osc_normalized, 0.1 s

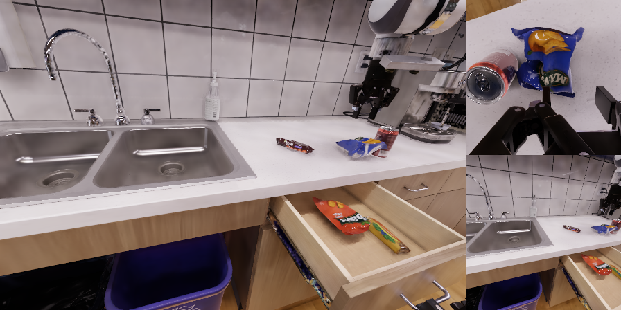R 630 -123 331, 3 -2 -100, 24 97 -2, 51. Camera 146 456 462, 86 -25 -44, -25 -97 6

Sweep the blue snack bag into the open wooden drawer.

[0.012, -0.016, 0.001, -0.001, 0.001, -0.011, -0.19]
